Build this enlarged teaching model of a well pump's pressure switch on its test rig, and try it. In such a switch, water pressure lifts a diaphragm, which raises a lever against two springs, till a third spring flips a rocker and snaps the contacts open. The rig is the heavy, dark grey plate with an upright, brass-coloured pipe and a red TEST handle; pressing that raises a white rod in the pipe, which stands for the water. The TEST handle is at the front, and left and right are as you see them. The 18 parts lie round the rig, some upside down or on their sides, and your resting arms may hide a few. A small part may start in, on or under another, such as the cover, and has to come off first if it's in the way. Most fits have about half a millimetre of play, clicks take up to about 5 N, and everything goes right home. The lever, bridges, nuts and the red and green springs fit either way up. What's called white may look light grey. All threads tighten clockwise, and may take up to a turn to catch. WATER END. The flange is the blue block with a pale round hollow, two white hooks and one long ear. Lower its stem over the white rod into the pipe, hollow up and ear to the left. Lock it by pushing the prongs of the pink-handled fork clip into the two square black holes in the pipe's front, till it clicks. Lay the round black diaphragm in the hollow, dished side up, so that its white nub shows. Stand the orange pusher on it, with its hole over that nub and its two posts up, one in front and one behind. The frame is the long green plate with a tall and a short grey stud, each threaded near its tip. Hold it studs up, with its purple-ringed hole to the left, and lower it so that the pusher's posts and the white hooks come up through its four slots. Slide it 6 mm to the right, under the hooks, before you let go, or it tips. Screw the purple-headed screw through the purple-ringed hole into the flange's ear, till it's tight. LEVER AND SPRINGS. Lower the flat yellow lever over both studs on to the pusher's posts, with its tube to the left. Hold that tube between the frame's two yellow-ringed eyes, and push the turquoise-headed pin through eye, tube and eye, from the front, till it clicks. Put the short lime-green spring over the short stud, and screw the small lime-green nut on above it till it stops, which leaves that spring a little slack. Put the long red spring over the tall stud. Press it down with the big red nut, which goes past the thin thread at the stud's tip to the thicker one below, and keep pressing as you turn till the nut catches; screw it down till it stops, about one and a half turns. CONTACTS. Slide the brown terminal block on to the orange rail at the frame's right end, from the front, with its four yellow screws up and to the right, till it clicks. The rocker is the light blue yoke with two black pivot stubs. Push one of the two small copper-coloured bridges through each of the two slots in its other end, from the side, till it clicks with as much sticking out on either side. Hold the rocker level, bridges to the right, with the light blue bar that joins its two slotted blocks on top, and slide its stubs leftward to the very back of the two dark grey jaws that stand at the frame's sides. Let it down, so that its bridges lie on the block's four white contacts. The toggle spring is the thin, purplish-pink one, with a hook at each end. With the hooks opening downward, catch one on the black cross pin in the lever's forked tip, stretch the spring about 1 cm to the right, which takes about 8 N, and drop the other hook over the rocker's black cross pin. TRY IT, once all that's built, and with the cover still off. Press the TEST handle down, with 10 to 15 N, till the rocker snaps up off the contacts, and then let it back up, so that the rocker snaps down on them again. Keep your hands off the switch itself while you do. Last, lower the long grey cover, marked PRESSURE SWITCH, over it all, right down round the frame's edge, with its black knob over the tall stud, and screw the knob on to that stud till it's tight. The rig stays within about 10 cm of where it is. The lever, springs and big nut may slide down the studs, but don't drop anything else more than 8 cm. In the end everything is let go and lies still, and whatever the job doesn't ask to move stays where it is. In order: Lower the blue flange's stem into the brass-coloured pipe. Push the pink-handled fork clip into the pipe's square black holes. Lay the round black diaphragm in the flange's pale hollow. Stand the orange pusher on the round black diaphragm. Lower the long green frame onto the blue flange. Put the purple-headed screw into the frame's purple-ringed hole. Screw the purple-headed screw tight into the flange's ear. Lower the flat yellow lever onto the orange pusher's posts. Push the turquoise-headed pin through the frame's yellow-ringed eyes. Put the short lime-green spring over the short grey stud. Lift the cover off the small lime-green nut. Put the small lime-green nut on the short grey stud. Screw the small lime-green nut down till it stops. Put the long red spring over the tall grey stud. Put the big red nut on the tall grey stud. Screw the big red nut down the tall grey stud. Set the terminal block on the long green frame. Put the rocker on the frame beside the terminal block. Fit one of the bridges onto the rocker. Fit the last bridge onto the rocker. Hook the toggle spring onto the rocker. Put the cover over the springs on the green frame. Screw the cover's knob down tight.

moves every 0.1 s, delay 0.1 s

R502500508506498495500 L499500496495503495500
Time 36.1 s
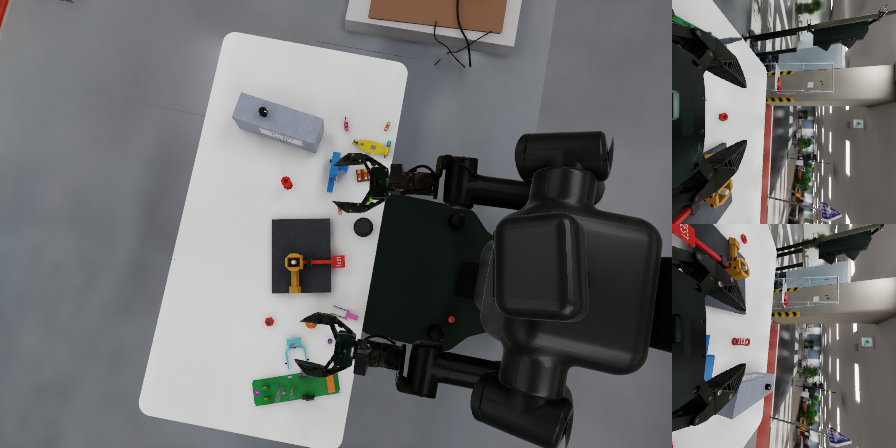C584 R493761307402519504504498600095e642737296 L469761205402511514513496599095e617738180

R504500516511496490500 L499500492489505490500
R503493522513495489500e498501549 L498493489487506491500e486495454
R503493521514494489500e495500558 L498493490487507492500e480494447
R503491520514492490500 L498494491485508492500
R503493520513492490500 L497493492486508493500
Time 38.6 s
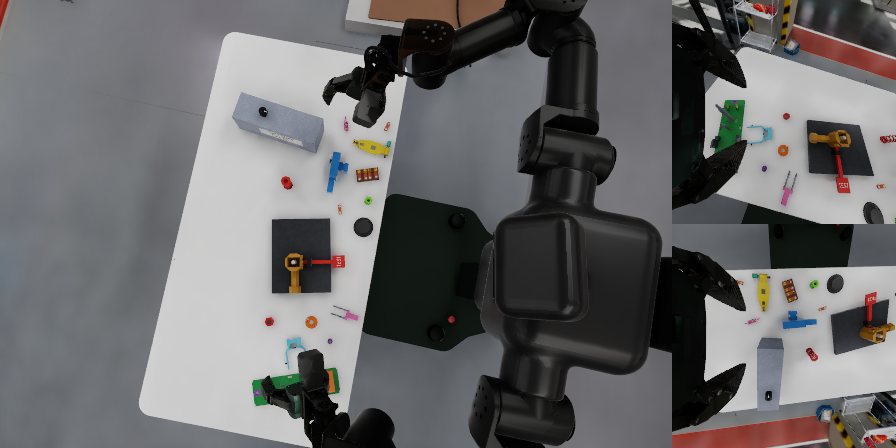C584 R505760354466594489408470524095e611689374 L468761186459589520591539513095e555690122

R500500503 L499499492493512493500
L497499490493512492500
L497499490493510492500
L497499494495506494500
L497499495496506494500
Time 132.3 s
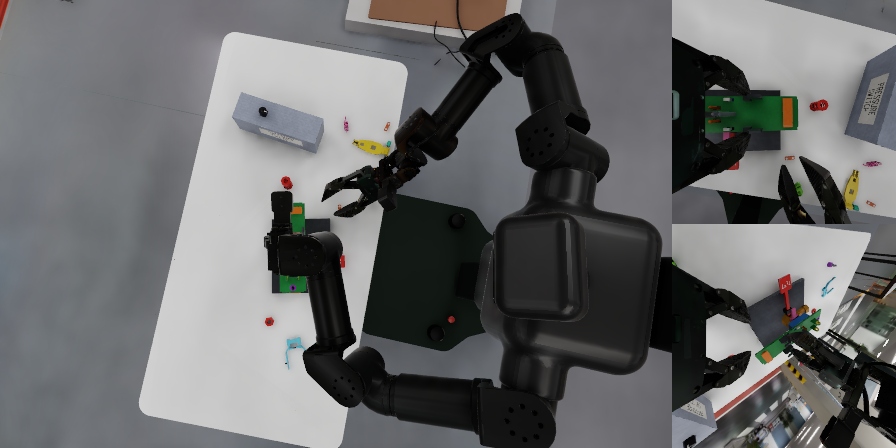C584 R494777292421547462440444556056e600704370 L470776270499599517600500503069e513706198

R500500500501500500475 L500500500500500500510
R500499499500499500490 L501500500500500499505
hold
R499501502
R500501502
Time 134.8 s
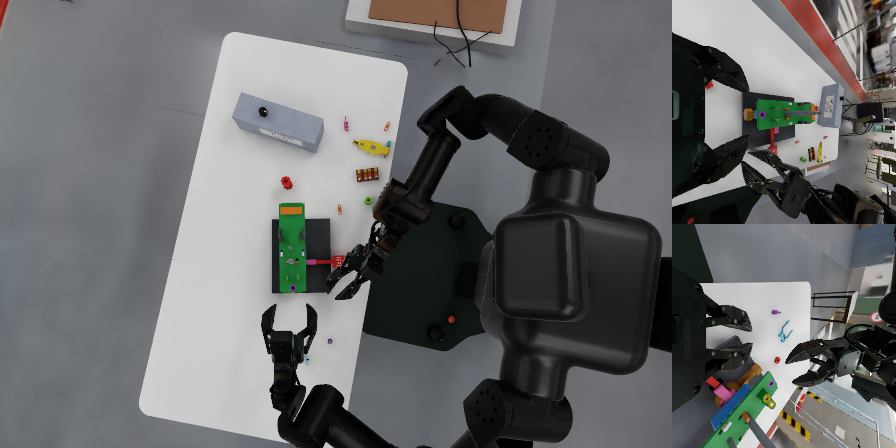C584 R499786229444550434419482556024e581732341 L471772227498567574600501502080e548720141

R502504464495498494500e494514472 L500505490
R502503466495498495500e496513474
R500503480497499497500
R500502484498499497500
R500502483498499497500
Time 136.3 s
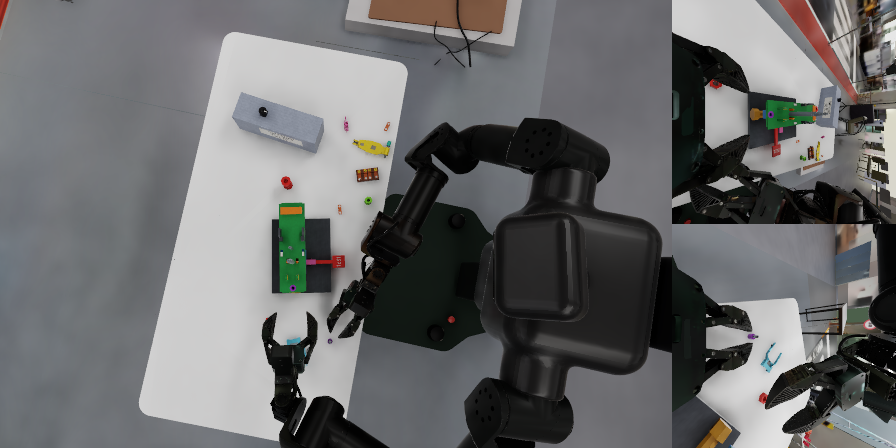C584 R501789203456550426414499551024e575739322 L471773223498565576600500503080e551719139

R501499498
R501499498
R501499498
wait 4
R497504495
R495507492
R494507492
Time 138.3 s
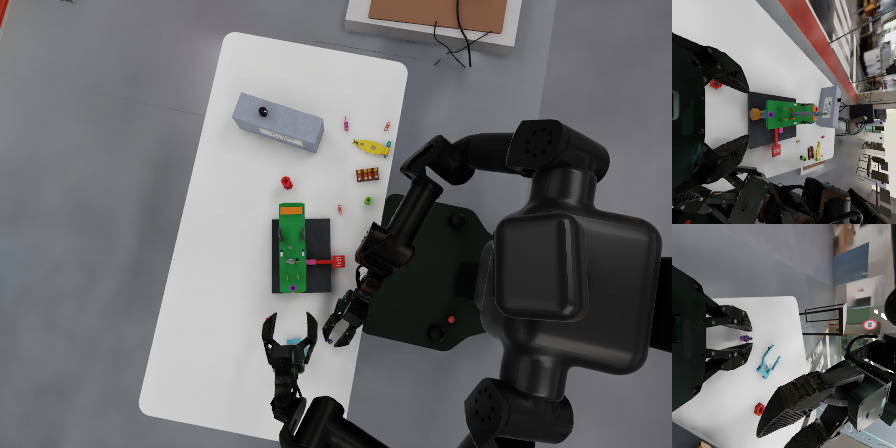C584 R498793196456550425414501551024e572739315 L471773223498565576600500503080e551719139

R499502502
R499501502
R499500502
hold
hold
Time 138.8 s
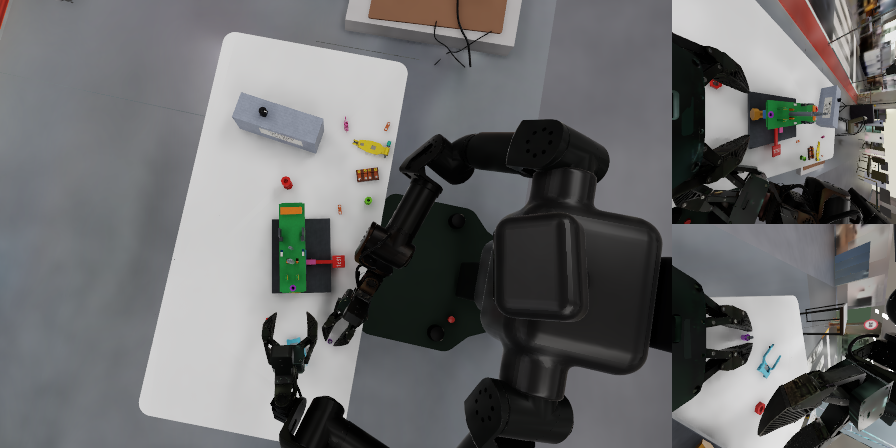C584 R498793197456550425414500551024e571739315 L471773223498565576600500503080e551719139

hold
R500500500500500500477
R500500500500500500477
R500500500500500500485
R500500500500500500495
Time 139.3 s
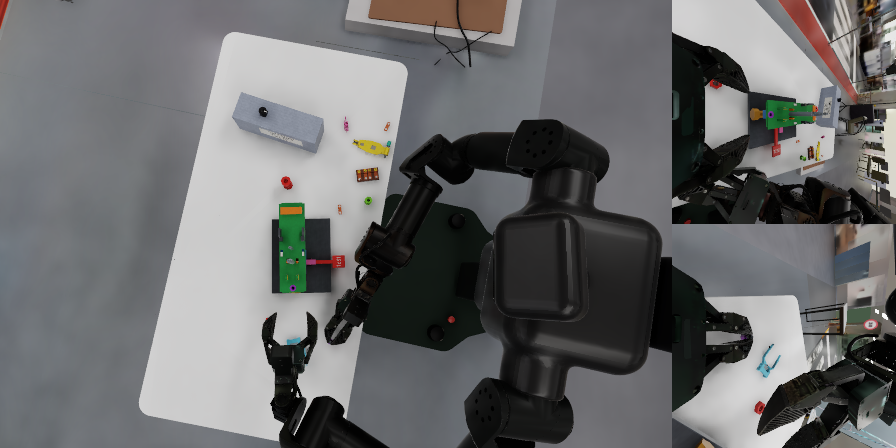C584 R498793197456550425414500551006e571739316 L471773223498565576600500503080e551720139

R500500500500500500495
R500500500500500500495
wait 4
R500488504498502498495 L509495503505497497460
R500476508496504497495 L517489507510494493460
R497474515491507496495 L520489506511493491460
R499481520487509494495 L520488506511494490472
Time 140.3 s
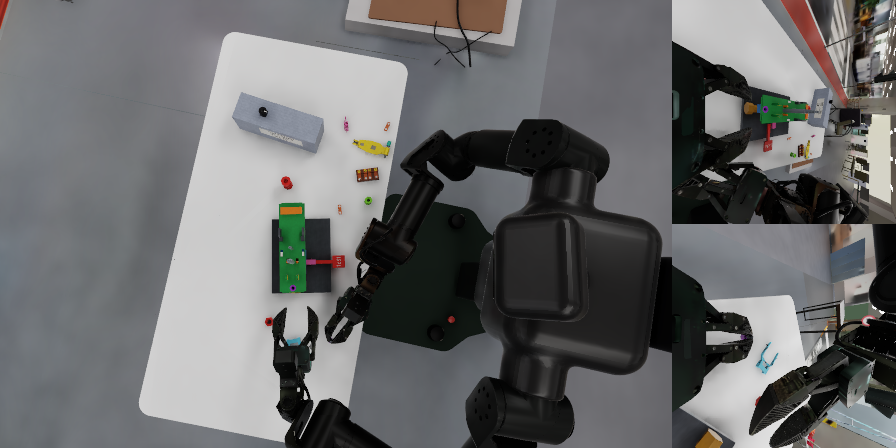C584 R498787199455548425416505554006e573739318 L476770225498557582599492508049e555720138

R499488525486510493495 L520488506511495490485
R499486524486510493495 L520487507511495491493
R499486524486509493495 L520488507511495490500
R499485524485508493495 L521488507511495489500
R499486525485508493495 L520488507511495489500
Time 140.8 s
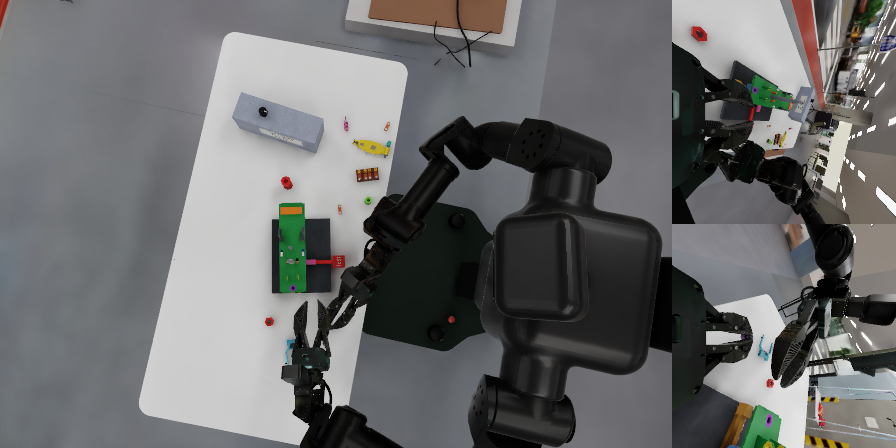C584 R498779211448535422428531562006e586741327 L487762229499538592595472512029e564723136

R499486525485508493495 L520488507511496490500
R500486524485507493495 L520488507511497489500
R499487525485507493495 L520488507511497489500
R498487525485507493495 L511494504507498494500
R499487525485506493495 L503500500
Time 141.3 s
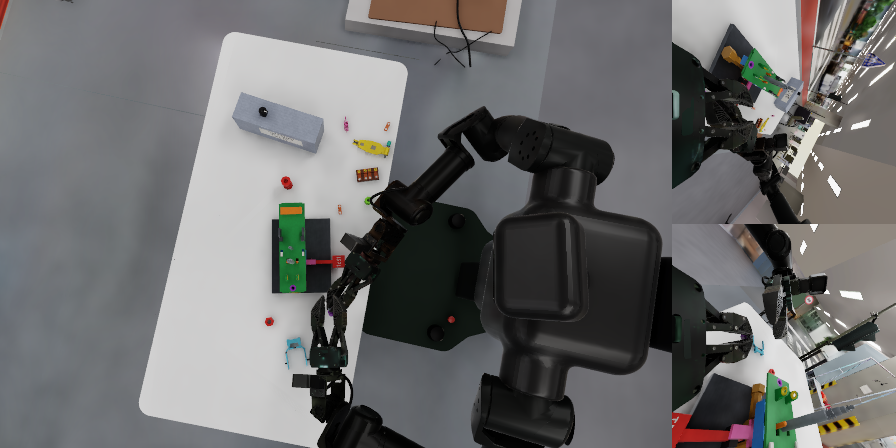C584 R498772222442522421441555559006e596741332 L497756233499520598588453510029e573725137

R499486525485505493495
R499486525485505493495
R499486525484505493495e519499502
R499487525484504493495e518499501
R498493516491503496495
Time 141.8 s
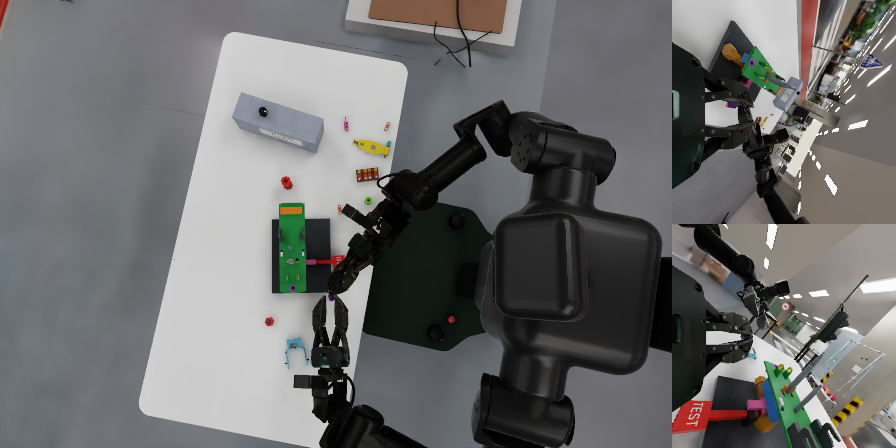C584 R497765234437508422455577544006e605740335 L497756233499518598587452510029e574726137

R498494514493502497495
R500491515489502496495
R499492517490502497495
R499497510495502498495
R499498509497501498495
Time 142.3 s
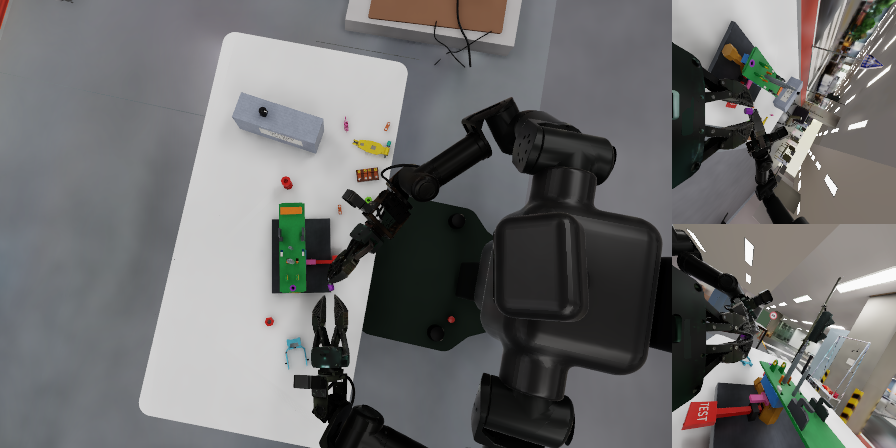C584 R497760242435498424463588529006e610739336 L497756233499518598587452510029e574726137

R500496509495501498495
R499496509495501498495
R499497508495501498495
R499497508496501498495
R499498508496501498495
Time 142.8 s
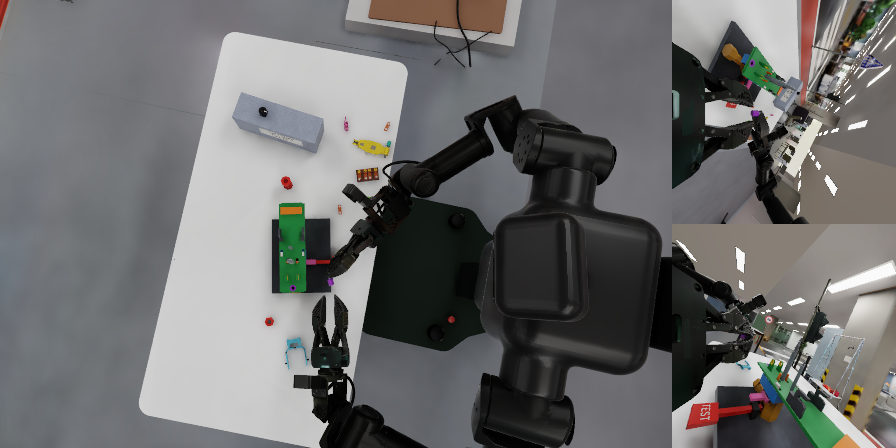C584 R497758245434494425467592522006e611738337 L497756233499518598587452510029e574726137

R500497507496500499495
R499499505
R499501503
R499501502
R499500502
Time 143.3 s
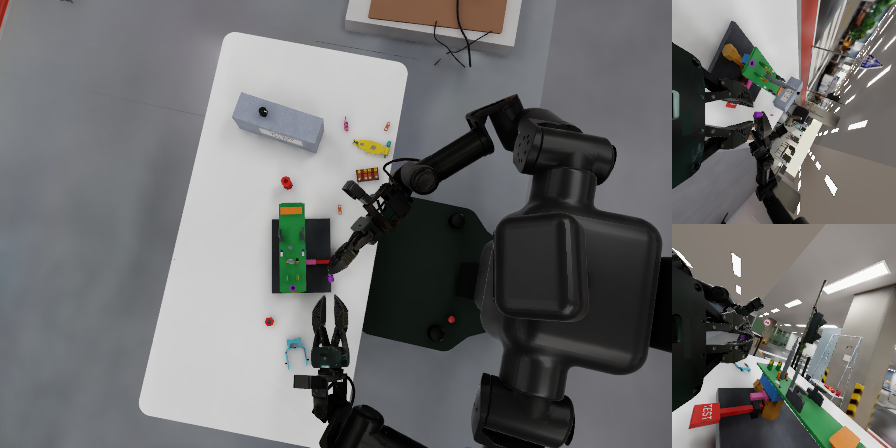C584 R497757247434492426468593518006e611738338 L497756233499518598587452510029e574726137

R499500502
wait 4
L501501509499500500500
L501502515
L502500514499500500500
L501500511
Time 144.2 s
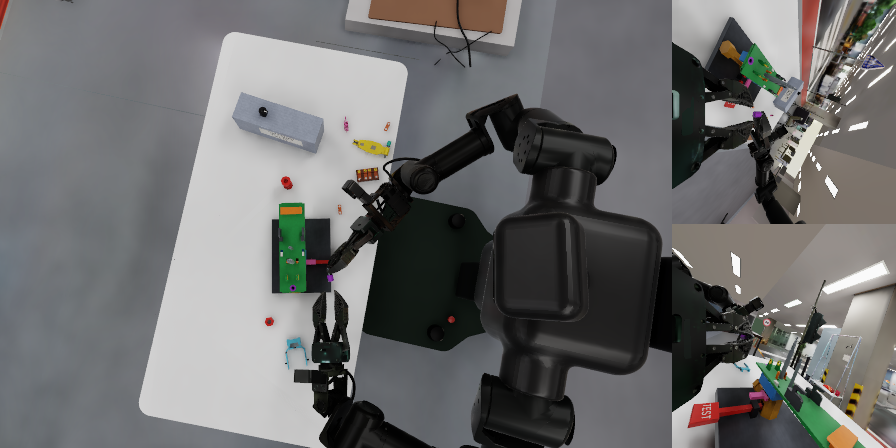C584 R497757248433492426468593518006e611738338 L497757236498519598587451511029e574727138

L501500511
L501501511
L500501510
L500500506
L500500506
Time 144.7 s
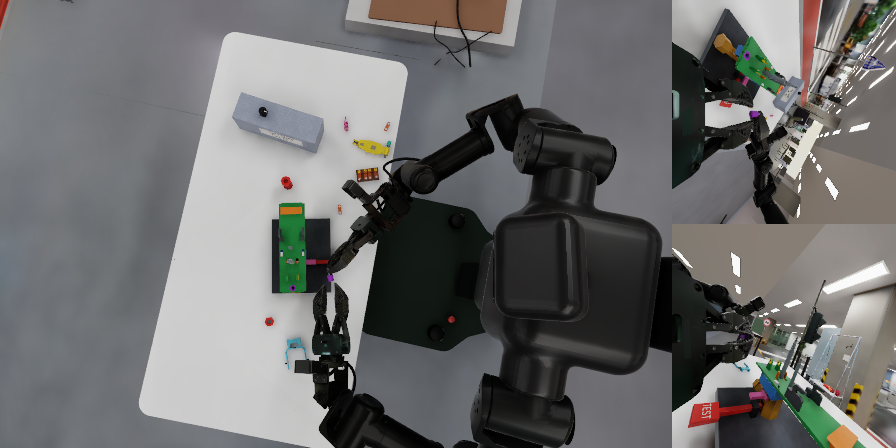C584 R497757248433492426468593518006e611738338 L498757241498520598587451511029e573729140

L500501508
L501501509
L500500506
L500499503
hold
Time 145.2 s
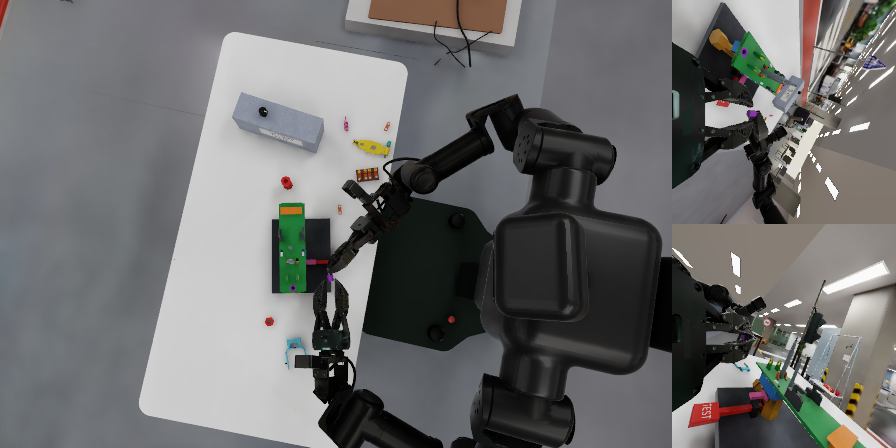C584 R497757248433492426468593518006e611738338 L498758243498519598587451511029e573730141

hold
hold
L500500501500500501471
L500500501500500501471
L501500501500500500481
L501500501500500500487
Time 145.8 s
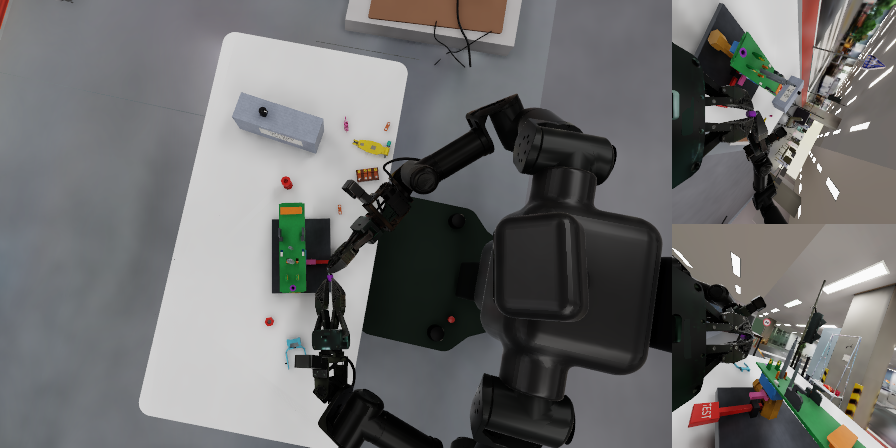C584 R497757248433492426468593518006e611738338 L497757243498520598587452511014e573730141

L501500500500500500487
L501500500500500500487
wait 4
R500500500500500500514
R500500500500500500510
R500500500500500500507
hold
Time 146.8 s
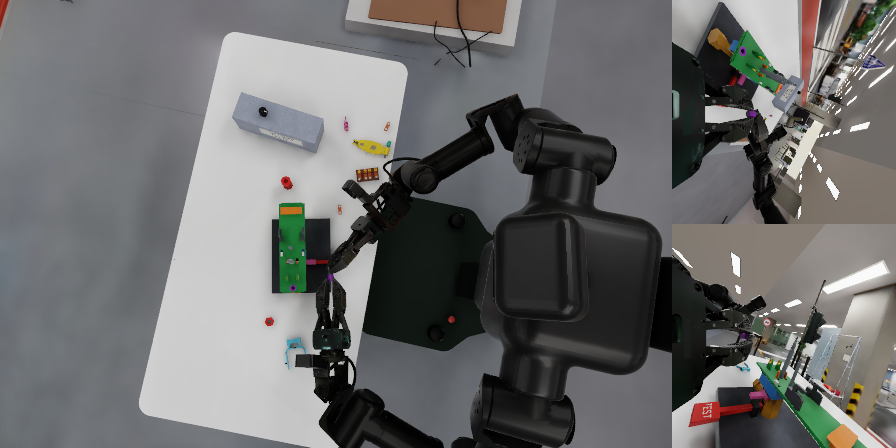C584 R497757248433492426468593518014e611738338 L498757244498520598587452511014e573730141

hold
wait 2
R510502511
R520503522
R517504520
R505507518508499502500
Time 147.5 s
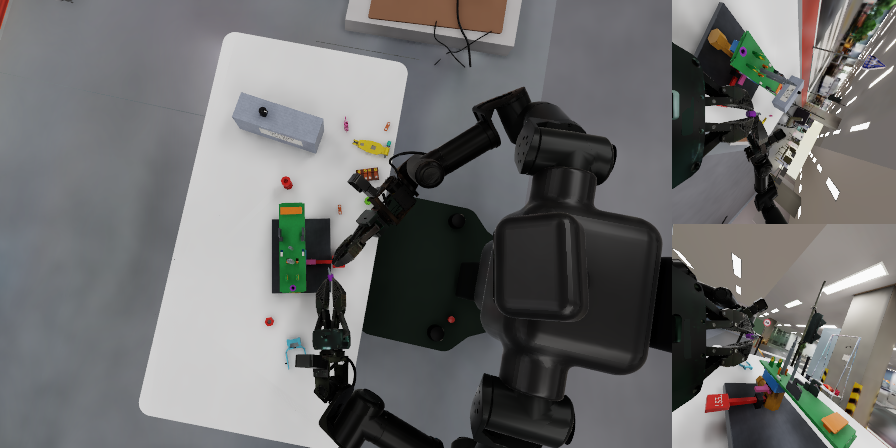C584 R501758253434492426468593518015e614735342 L498757244498520598587452512014e573730141

R497510521515497504500
R493512525518496505500
R493511524518495506500
R493512524517494506500
R492513526517494506500
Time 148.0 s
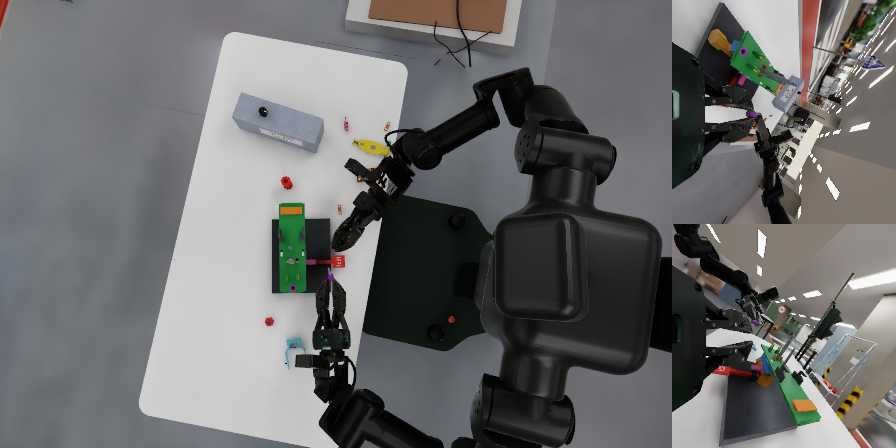C584 R501763262438506422460584537015e612729350 L498757244498520598587452512014e573730141

R492514526517494506500 L499498500497501508490
R493513525516493506500 L498495500495502516490
R494514524516492506500 L499493500495503518490
R494514524516492506500 L498494500495502518490
R494514524516491506500 L498494500494503518490
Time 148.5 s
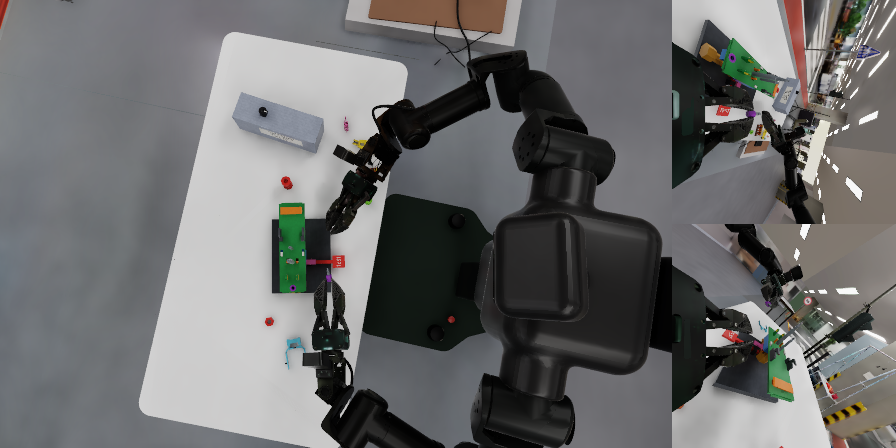C584 R497770275447523418445564554015e605723358 L497756243496525597594469512014e573728139

R494514525516490505500 L498494500494503518490
R493514525515490505500 L497495500494503518490
R493514525514490506500e487497502 L497496500494504517490
R497509515508495503500e494500500 L499497500496503510490
R495506512506496503500 L499496501497502508490
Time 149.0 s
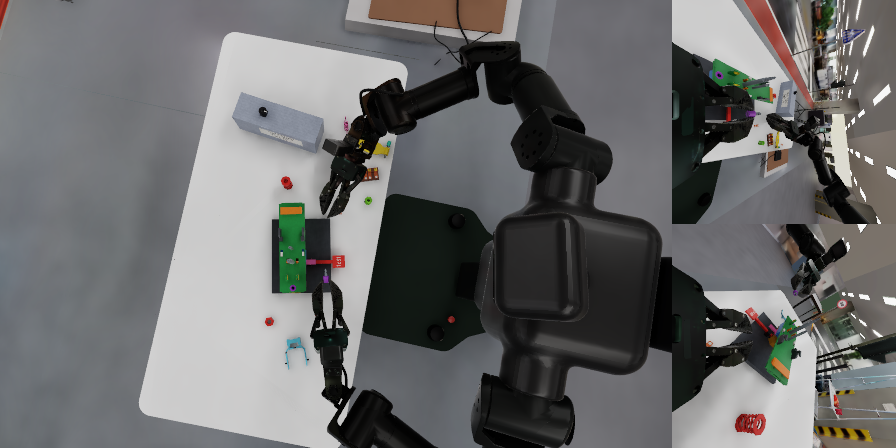C584 R494778287459541419428540557015e598718361 L495754243492535593600504507014e573725136

R496508513508493504500 L497496500496503511490
R495508514508493504500 L497496501496503511490
R498504507504496502500 L498497501498502506490
R499502502 L498496501497503510490
L496497499494504516490
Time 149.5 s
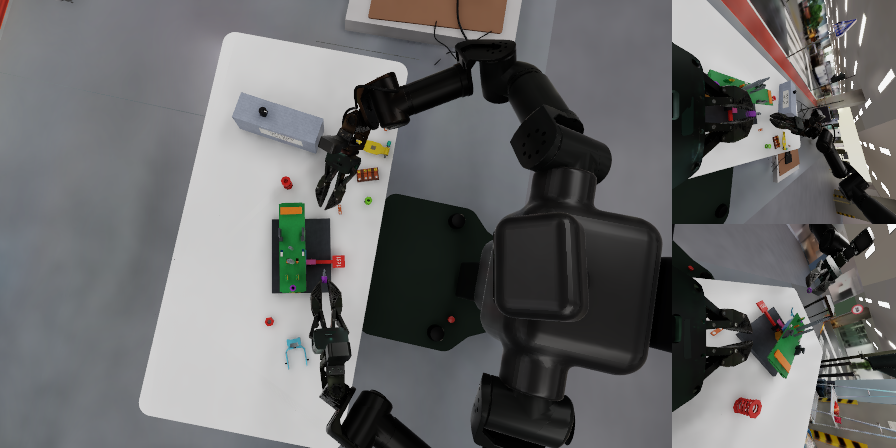C584 R493781293463548420421530554015e594717361 L493753242490539591598520502014e572723135

L495496500493505517490
L495496500493506516490
L494495500493507517490
L494495500493507517490
L493496500493507516490
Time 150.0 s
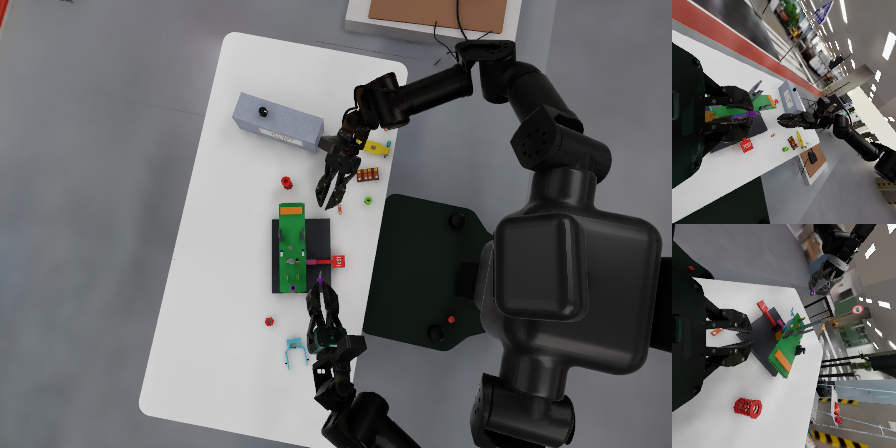C584 R493781293464548420421530554015e594718361 L490752241486548587587548487014e568720132

L493497500492507516490
L495498500495504509490
L499498501
hold
hold
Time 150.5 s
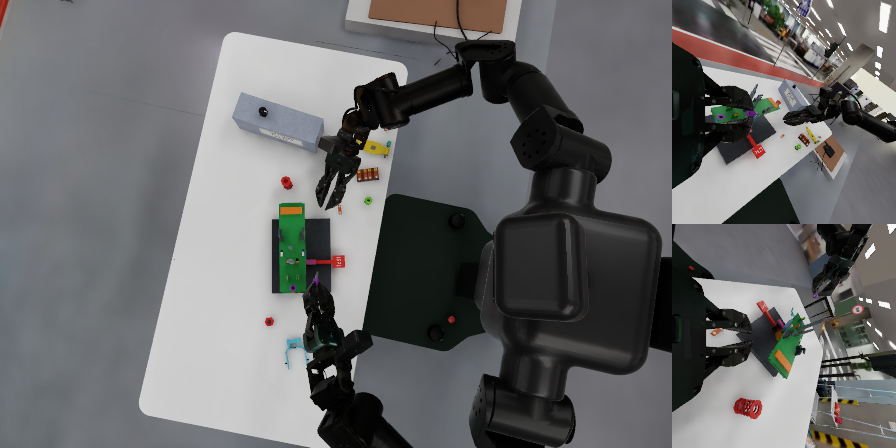C584 R493781293464548420421530554015e594718361 L488751241484553583577560476014e565717131

hold
L497499500497503507490
R501500500 L494498499494506514490
L492497499493507516490
L492498499492508515490
L492499499491509515490
L491499498491509515490
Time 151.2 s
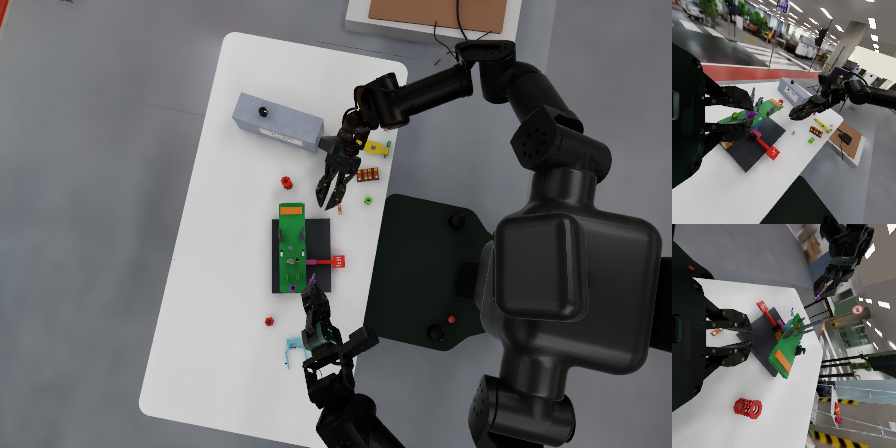C584 R493781293464548420421530553015e594718361 L486750241481559578557572459014e561715131

L492500498491509514490
L492500498491509514490
L492500499491509514490
L492501498491510513490
L492501499491510513490
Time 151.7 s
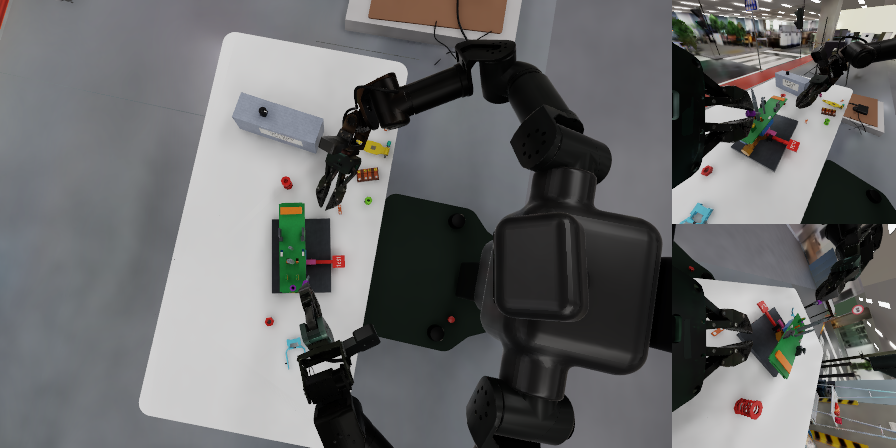C584 R493781293464548420421530554015e594718361 L482751240477567571528574439014e554712132

L491501498491510513490
L493501499491511512490
L492501499490510512490
L492501500490511512490
L493501500491512512490
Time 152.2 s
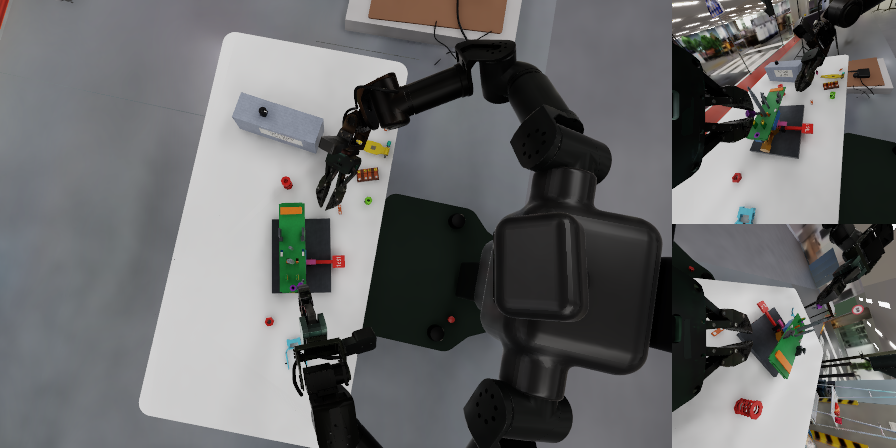C584 R493781293464548420421530554015e594718361 L479753238475574562498564423014e547710134

L492502499491511512490
L493502501491511511490
L494502501490512510490
L494503500490512510490
L493503501490513510490
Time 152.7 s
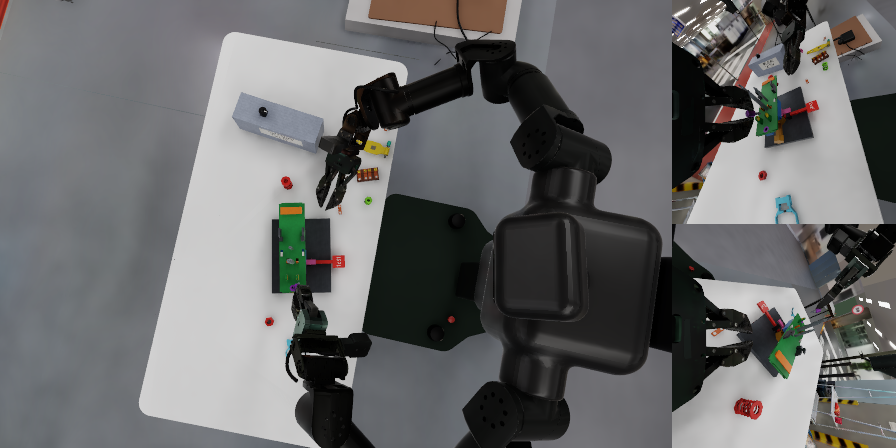C584 R493781293464548420421530554015e594718361 L475755237472580553469545416014e540709138

L495503501490513510490
L494503501491513510490
L496504502490513509490e487502514
L496504502490513508490e486501515
L496504502490514508490
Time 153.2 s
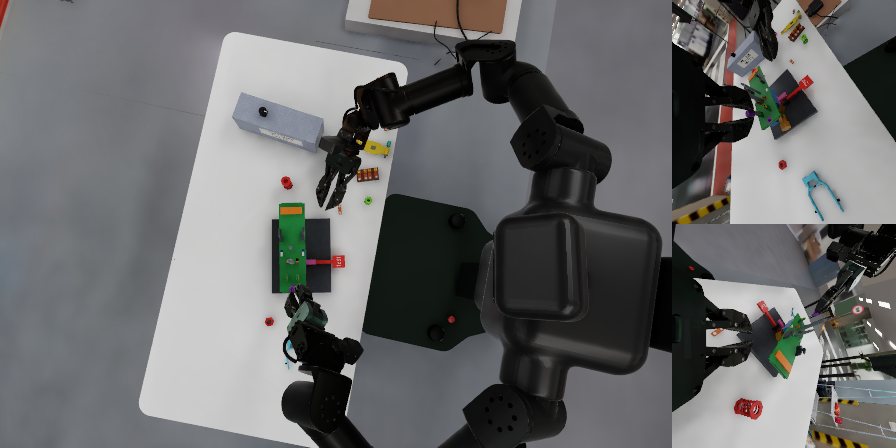C584 R493781293464548420421530554015e594718361 L473758236470585544443521420014e533709144

L496505501490514508490
L498505502490514508490
L499506502494508505490
L500506504498503501490e496491498
L501507502e498490495
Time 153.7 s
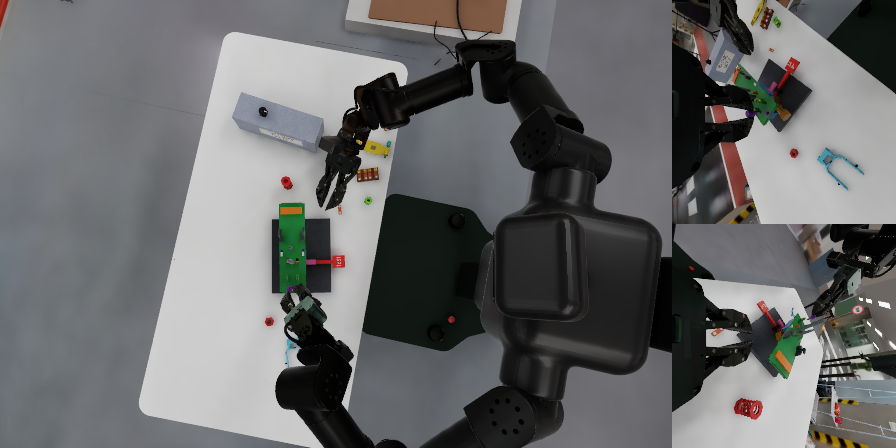C584 R493781293464548420421530554015e594718361 L471761236467587536427501431014e528708149

L500507499499502501490
L501507501
L502507501499501501490
L502505501e499494497
L502502502e498493497
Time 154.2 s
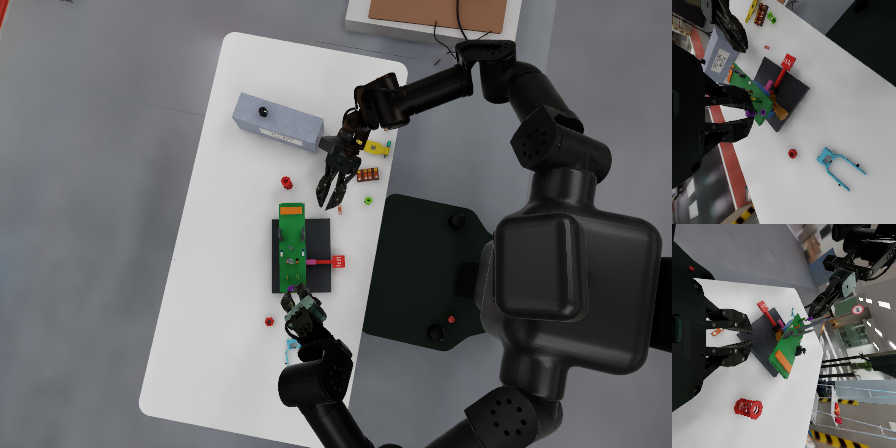C584 R493781293464548420421530554015e594718361 L471765236467588536426500433014e527706148

hold
L501499502
L501499502
L501499502
hold
hold
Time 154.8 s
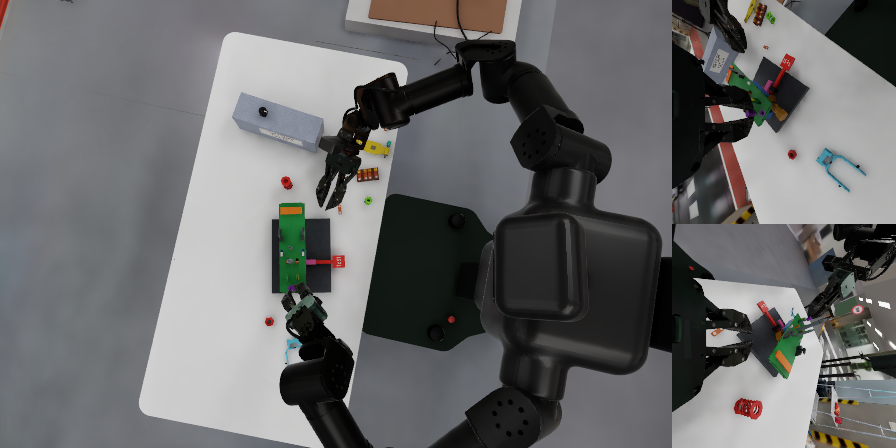C584 R493781293464548420421530554015e594718361 L472765236467588536426499433014e527704148

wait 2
L501500501499501499490
L501501501
L499504500
L500507499
L502509499
L502509500e499496498
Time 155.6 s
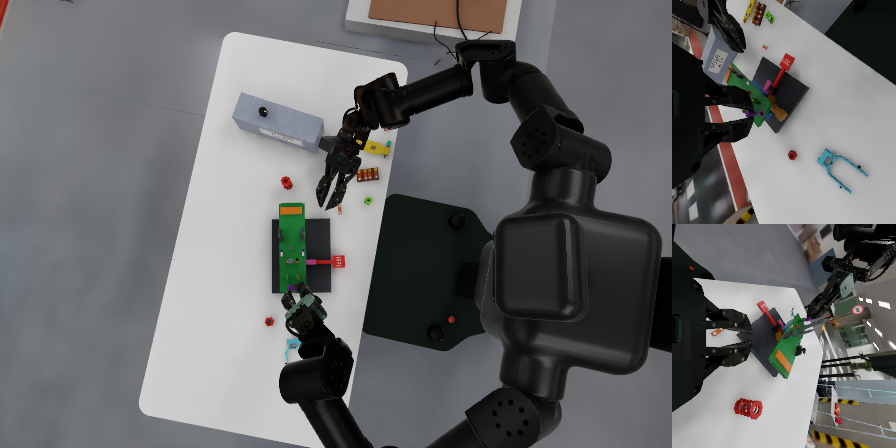C584 R493781293464548420421530554015e594718361 L471766237468588535425499434014e527704148

L502506500e499495498
L503503499
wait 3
L501501499
L501501498501501499490
L501503499
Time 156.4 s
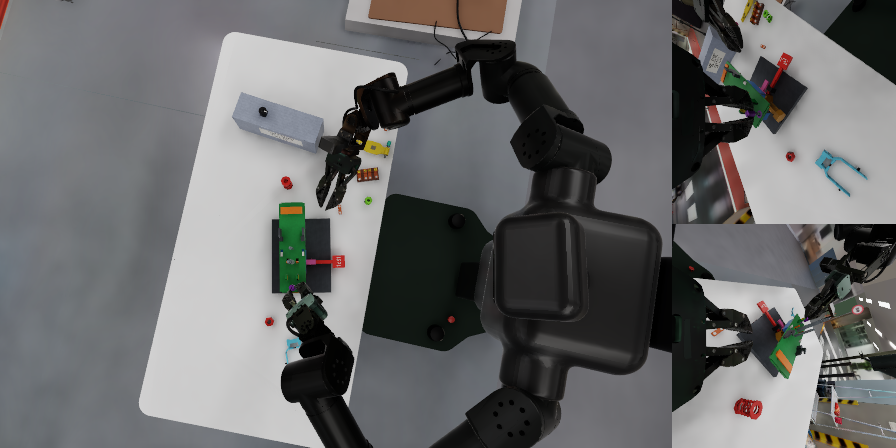C584 R493781293464548420421530554015e594718361 L472768237468588536425500434014e527704147

L500504499
L500504500
L500505500
L501505500
L501505500
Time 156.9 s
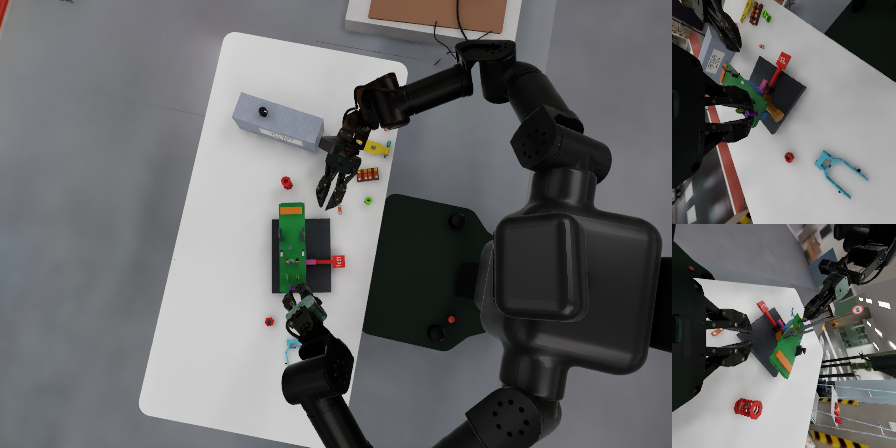C584 R493781293464548420421530554015e594718361 L472770236469588536425500434014e527704147

L501504500
L501502500
hold
hold
L500501500500508500490
L500503500500517500490
